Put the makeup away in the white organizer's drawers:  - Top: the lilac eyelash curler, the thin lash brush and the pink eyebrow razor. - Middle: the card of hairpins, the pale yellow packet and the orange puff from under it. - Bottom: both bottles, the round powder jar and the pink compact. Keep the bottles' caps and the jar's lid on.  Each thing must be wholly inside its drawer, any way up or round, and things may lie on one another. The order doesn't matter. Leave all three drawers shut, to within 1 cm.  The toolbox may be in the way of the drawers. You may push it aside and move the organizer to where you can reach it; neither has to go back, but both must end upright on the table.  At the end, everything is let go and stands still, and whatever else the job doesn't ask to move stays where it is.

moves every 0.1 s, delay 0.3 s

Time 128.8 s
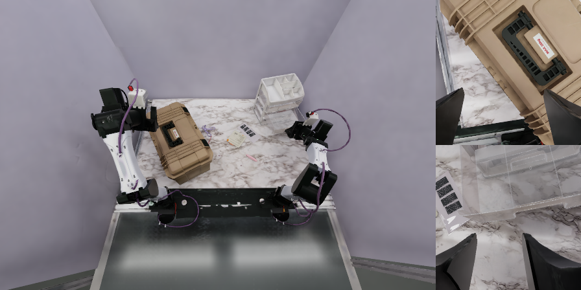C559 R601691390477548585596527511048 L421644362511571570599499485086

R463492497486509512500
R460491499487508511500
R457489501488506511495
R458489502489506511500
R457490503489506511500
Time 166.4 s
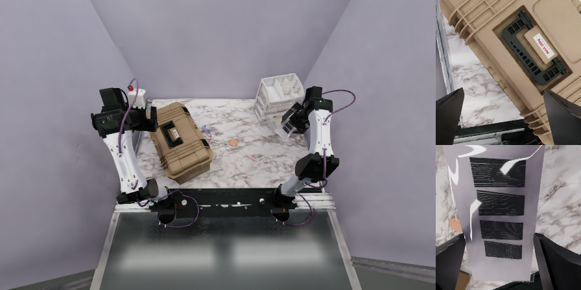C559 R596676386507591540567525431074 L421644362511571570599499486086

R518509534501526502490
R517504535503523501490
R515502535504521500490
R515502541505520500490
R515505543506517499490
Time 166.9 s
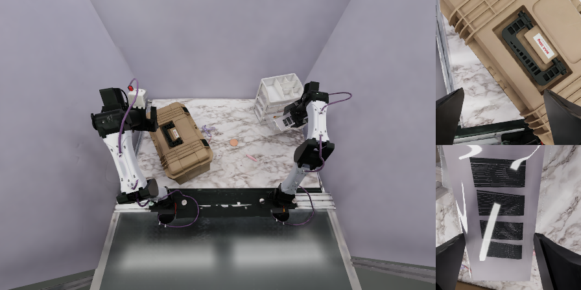C559 R601683401512593534545526414074 L421644362511571570599499486086

R514507543507514498490
R513504543509511498490
R511498534510509497490
R511505529510507497490
R510516524508506496490
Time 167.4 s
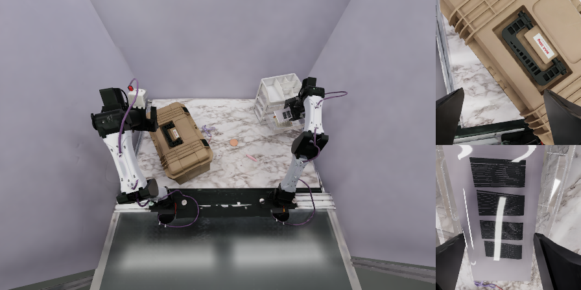C559 R605688417517591537529531410074 L421644362511571570599499486086

R507528514504505497490
R505530505502504498490
R503523501502504498490
R504509500503504497490
R504496501505504497490
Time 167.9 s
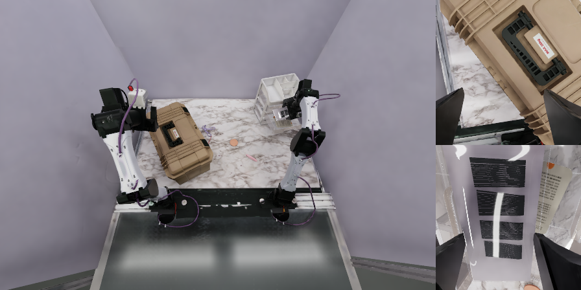C559 R606697424518590539527533410074 L421644362511571570599499486086

R505491500505503497490
R505491497504503497490
R505491496504503497490
R505490496503503497490
R505489495503504497490
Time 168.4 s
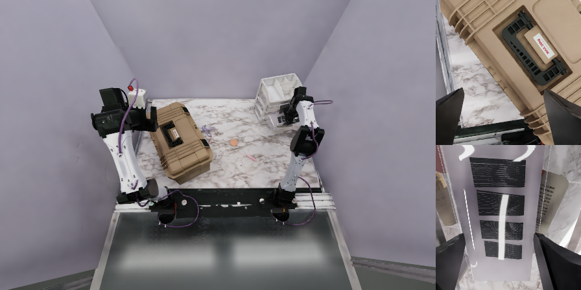C559 R606709422517592534527529408074 L421644362511571570599499486086

R506488495503504497490
R506491494502504497490
R506489495502504497490
R505488496502504497490
R505488496502504497490
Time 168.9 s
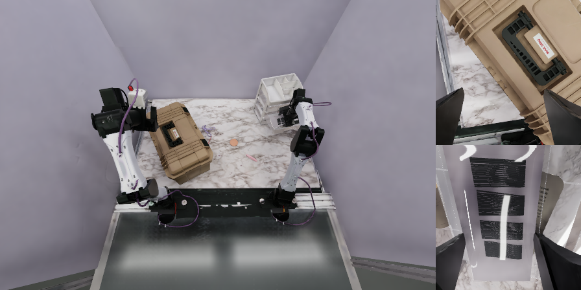C559 R605711421516593533527528408074 L421644362511571570599499486086

R505487496502504497490
R506487496502504497490
R506487496502504497490
R505488496502503498490
R503490497502502498490
R502494498
R502500499
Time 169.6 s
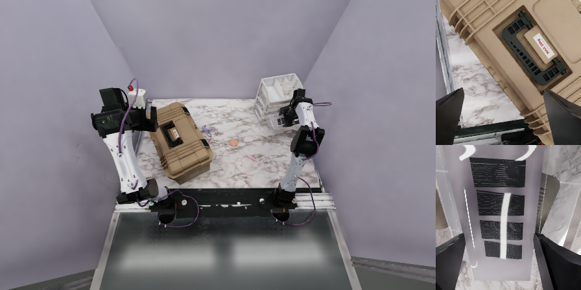C559 R606709421518592534526529408074 L421644362511571570599499486086

R501504500
R500504501
R500504501
R501503501
R500503501
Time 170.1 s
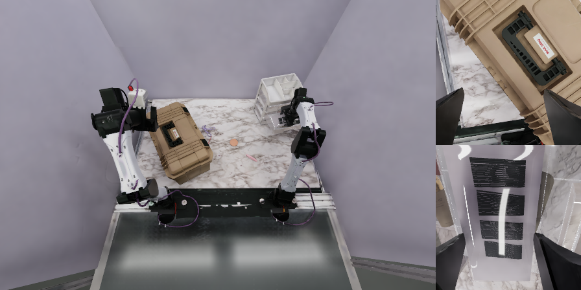C559 R607707420520592535525529408074 L421644362511571570599499486086

R500503501
R500503501
R500503501
R500502501
R500503500
R500502500
R500502500
R500502500
R500502500
R500502500
R500502500
R500502500500500501514
R500502500500500501508
R500502500500500501506
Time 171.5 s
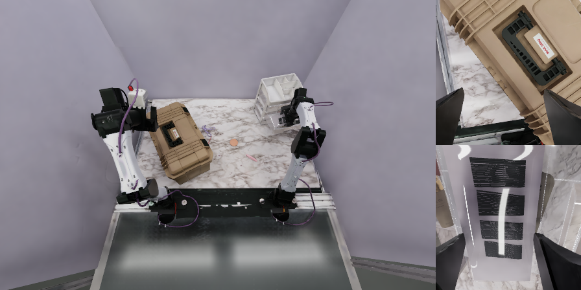C559 R607707420520591535525530408074 L421644362511571570599499486086

R500502500
R499502500
R499502500
R499502500
R499497495497500500500
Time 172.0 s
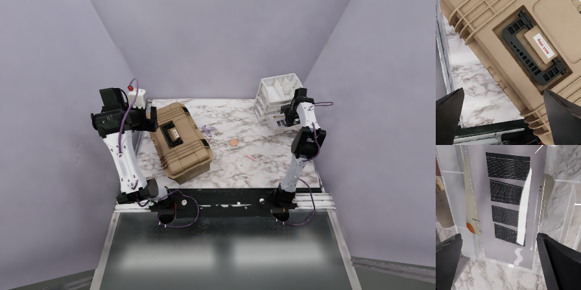C559 R607707420520591535525530408081 L421644362511571570599499486086

R498491490495500501500
R496485480490500502500
R494478472487500503500
R496463476491500501500
R497453481495499499500
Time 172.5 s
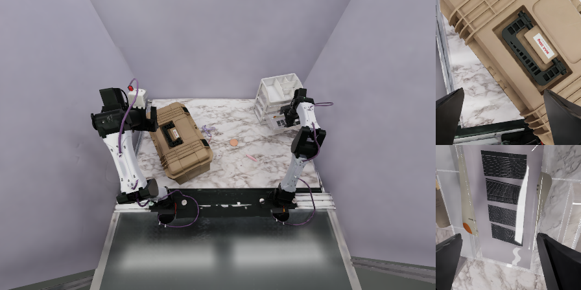C559 R606708419519593533525528407081 L421644362511571570599499486086

R503448499504499495500
R507448514511499491500
R498460501509497489500
R488469484505495487500
R483474474502495487500
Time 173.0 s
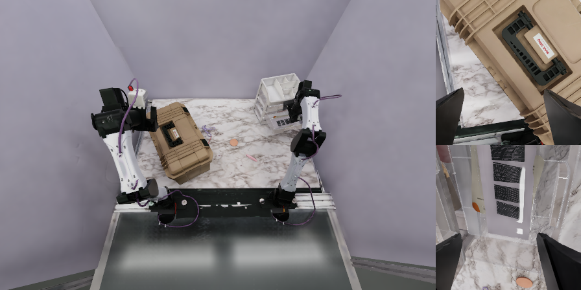C559 R607691419520592535525530408081 L421644362511571570599499486086

R475465469505493487500
R475458470508494486500
R476464468507495487500
R472473472507495487500
R468481477507495487500
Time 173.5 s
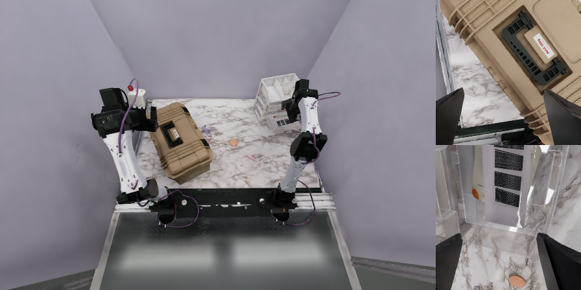C559 R600687411526590536533527410081 L421644362511571570599499486086

R474486483507496488500
R472490490508497489500
R472494496509498490500
R472497498508499491500
R469501500508498491500
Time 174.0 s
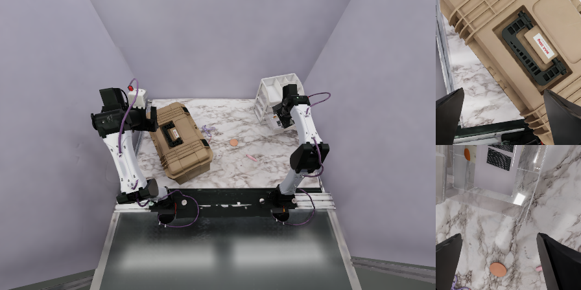C559 R586684401531585542546525415081 L421644362511571570599499486086

R468503502508498491500
R468505501508498491500
R479498502508500493500
R479500503507500493500
R477504504507500492500
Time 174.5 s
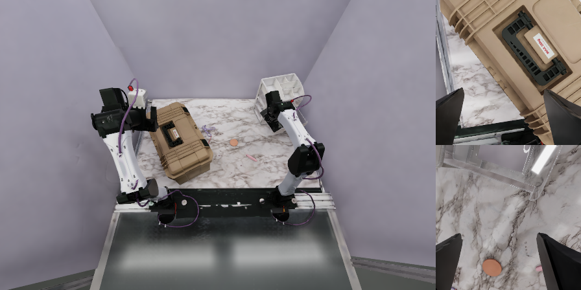C559 R572692400534582546555522420081 L421644362511571570599499486086

R472512504505499491500
R477511503504499492500
R476514503503498491495
R476514502504498491495
R472516502505497489500
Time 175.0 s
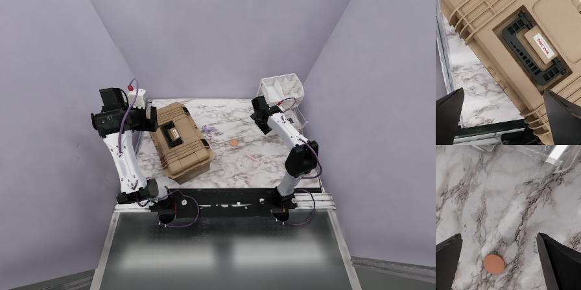C559 R561695400535578551561522424081 L421644362511571570599499486086

R478512501504498491500
R477513499504497490500
R478512498505497489500
R473516496505496487500
R479512496504497489500
